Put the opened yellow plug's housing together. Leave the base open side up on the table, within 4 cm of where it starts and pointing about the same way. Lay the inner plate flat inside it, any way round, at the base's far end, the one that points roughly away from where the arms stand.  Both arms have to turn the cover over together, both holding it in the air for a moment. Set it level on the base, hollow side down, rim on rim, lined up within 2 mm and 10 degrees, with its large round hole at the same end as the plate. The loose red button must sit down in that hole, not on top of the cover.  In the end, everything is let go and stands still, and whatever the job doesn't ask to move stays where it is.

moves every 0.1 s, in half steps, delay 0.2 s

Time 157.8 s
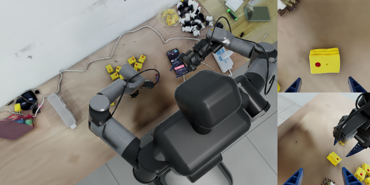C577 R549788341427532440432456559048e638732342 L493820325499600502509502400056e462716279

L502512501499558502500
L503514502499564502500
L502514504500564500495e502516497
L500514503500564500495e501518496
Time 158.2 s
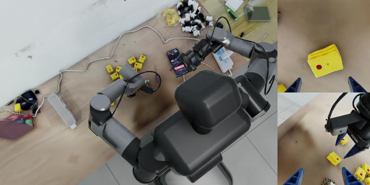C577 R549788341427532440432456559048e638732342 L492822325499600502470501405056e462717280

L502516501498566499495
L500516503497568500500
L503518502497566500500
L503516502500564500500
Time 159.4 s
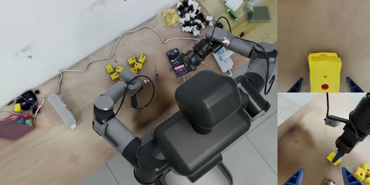C577 R549788341427532440432456559048e638732342 L491832327499600501402500482050e465724280

L503506500
L503504500
L503504500500500500486
L503502500500500500486
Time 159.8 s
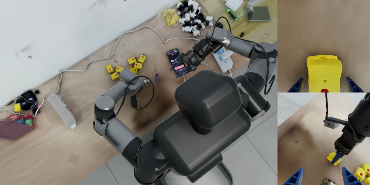C577 R549788341427532440432456559048e638732342 L491834327499600501402499482050e466725280

L503502500498500499493
hold
hold
hold
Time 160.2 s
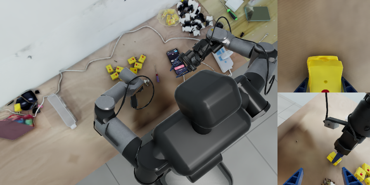C577 R549788341427532440432456559048e638732342 L491834327499600501402499483037e466725280

L503500500500500500490
L501500498500500500490
L500500500500502500494
L500500500500502500495
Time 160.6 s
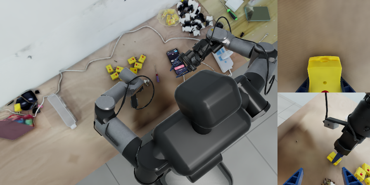C577 R549788341427532440432456559048e638732342 L491834327500600501402500482033e466725280

L500500500500500500495
L500500500500500500505
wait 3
L500500500500500500514
L500500500500500500513
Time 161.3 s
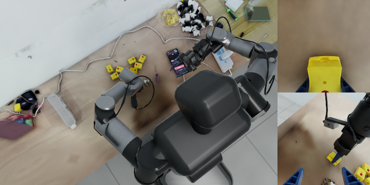C577 R549788341427532440432456559048e638732342 L491834327500600501401500483033e466725280

L500500500500500500508
hold
hold
hold
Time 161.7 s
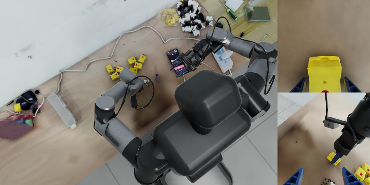C577 R549788341427532440432456559048e638732342 L491834327500600501401500483045e466725280

L500492500
L500486500
L498468503
L496454502
L497444505
L498442503
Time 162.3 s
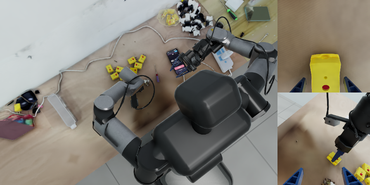C577 R549788341427532440432456559048e638732342 L492830326500600500401500483045e465722280

L499458504
L498474503e490492493
L498488499e493502493
L499496502
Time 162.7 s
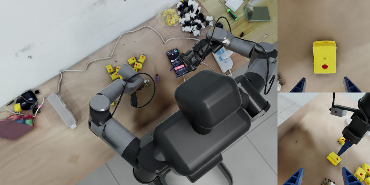C577 R549788341427532440432456559048e638732342 L492821327500600500401500483045e462717279

hold
hold
hold
hold
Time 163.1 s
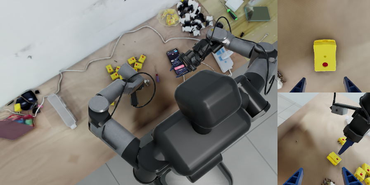C577 R549788341427532440432456559048e638732342 L492820327500600500401500483045e461717279

hold
hold
hold
hold
